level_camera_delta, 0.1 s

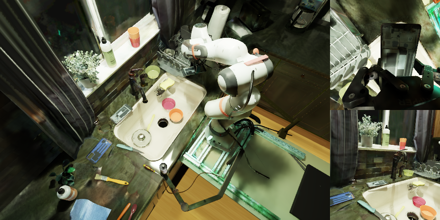R 205 996 939, 2 100 -4, 27 -4 -96, 78. Camera 1182, 0 85 52, 100 0 0

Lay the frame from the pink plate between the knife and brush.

R476500457504508504477
